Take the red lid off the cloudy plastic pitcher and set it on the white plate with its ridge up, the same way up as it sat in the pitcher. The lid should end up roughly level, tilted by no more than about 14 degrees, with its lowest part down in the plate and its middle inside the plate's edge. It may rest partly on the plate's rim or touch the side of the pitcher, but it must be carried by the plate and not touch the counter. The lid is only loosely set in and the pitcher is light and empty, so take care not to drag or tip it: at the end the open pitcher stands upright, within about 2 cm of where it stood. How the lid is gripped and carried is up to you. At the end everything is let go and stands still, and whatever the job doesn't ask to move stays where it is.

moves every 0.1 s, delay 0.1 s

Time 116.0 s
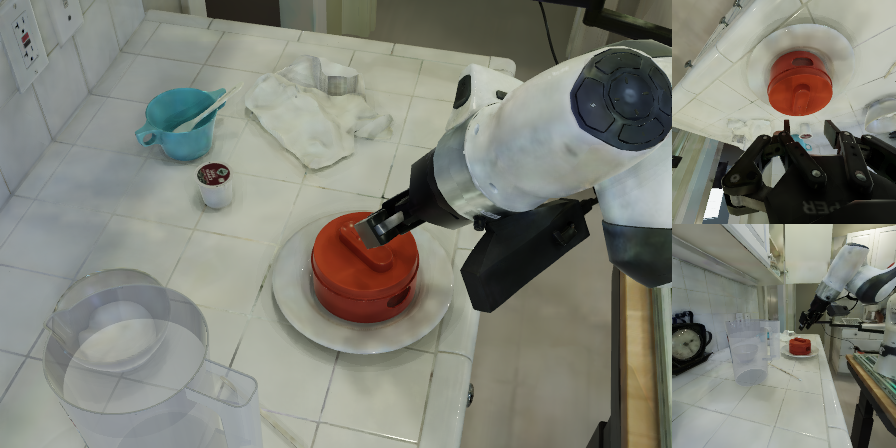C548 R511650388462581545423500436052e637545342

hold
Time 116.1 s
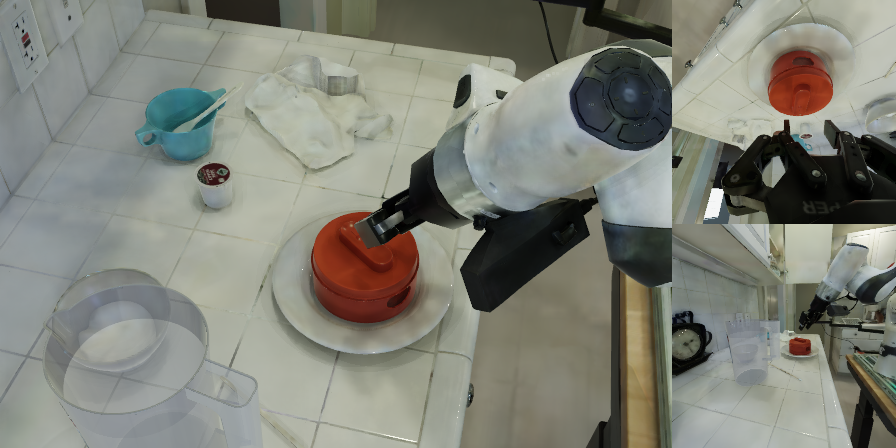C548 R511650388462581545423500436052e637545342

done
